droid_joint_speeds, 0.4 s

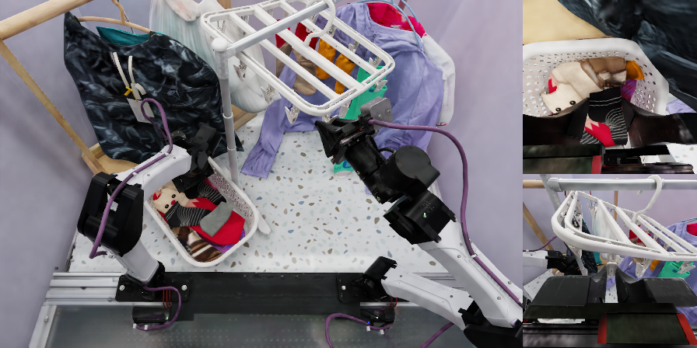R joints 43 48 63 -7 11 -2, 250 -117 430, 85 52 13, 52 -85 1, 14. L joints -25 95 64 -49 -30 -60, 306 225 66, 35 37 -86, 62 -78 -9, 65. Camera -165 16 957, 49 -1 -87, 0 -100 1

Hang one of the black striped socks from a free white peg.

[-0.74, 0.11, 0.02, 0.11, -1.35, 0.22, 1.00, 0.00, 0.00, 0.01, -0.01, 0.00, 0.00, 0.37]
